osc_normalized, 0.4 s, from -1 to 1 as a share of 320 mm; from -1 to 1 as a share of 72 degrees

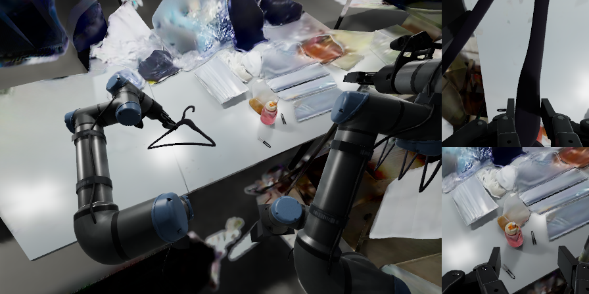R 291 -489 665, 77 2 -64, -9 -99 -14, 60. L 400 169 363, 5 -46 -89, 91 38 -15, 29. Camera -181 -19 1086, 52 -3 -85, -8 -100 -1

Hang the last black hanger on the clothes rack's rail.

[0.000, 0.000, 0.000, 0.000, 0.000, 0.000, -0.37, 0.005, -0.241, 0.168, -0.060, 0.017, 0.095, 1.00]
